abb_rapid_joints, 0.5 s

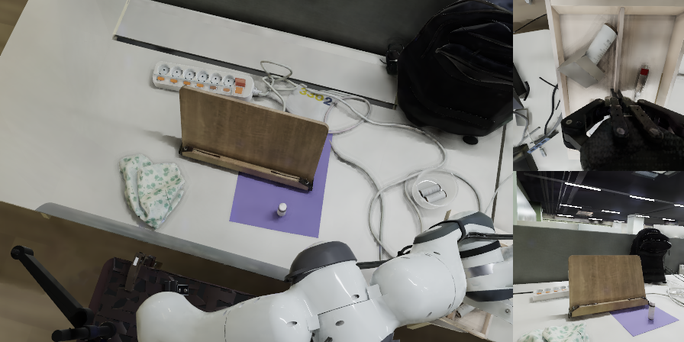R joints -55 48 -6 -86 8 133 -56, 356 -618 87, 1 0 -100, 16 99 1, 5. Camera 119 -118 1322, 29 8 -96, 26 -97 0
MoveAbsJ [-55.3,48.5,-5.9,-85.5,7.9,133.3,-55.6], vmax, fine, tool0;
g_MoveTo 5.0;

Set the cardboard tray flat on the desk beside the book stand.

MoveAbsJ [-55.2,47.4,-6.0,-86.8,7.8,133.3,-55.4], vmax, fine, tool0;
g_MoveTo 0.5;
